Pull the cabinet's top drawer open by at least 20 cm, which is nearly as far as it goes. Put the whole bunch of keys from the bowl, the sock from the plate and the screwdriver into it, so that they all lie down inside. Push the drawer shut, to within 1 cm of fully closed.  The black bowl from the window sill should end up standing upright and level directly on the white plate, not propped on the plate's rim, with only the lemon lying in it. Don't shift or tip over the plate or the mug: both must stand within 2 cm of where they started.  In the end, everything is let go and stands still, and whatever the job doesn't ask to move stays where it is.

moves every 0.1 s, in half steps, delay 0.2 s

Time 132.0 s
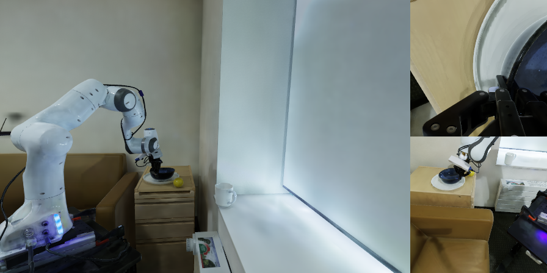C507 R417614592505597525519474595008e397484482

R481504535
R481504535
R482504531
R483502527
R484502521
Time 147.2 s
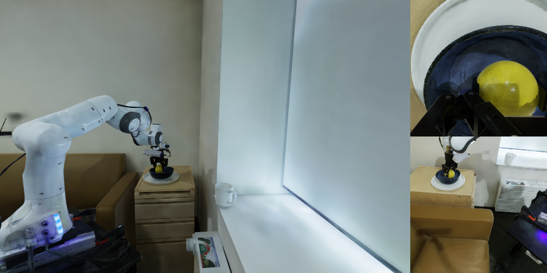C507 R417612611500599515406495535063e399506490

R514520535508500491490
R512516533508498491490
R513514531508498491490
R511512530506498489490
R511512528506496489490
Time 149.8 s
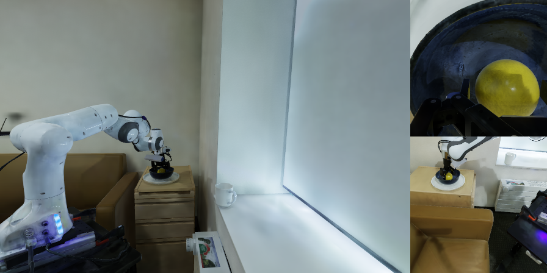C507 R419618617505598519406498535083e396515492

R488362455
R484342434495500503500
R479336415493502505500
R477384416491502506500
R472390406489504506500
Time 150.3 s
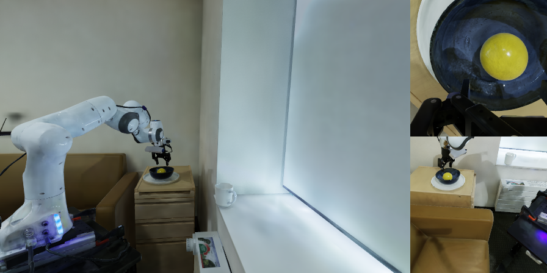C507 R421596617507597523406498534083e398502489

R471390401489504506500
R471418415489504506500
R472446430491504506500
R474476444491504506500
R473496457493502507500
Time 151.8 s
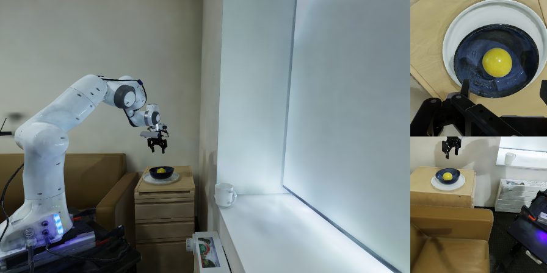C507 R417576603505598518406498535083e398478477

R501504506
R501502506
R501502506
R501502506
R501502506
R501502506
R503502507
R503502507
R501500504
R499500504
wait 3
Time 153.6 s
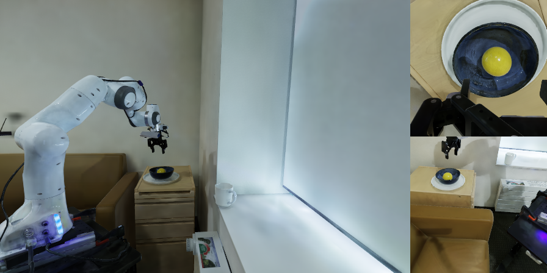C507 R417577604504598518406498535083e398479478

hold
hold
hold
hold
hold
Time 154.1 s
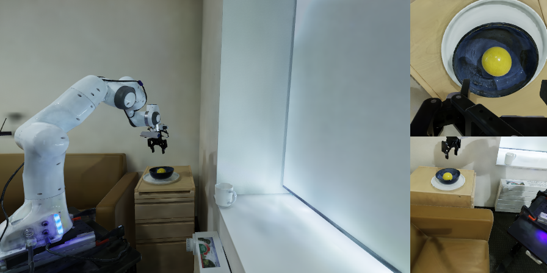C507 R417577604504598518406498535083e398479478

hold
hold
hold
hold
hold
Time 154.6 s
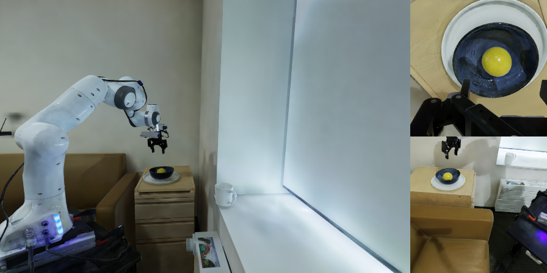C507 R417577604504598518406498535083e398479478

done
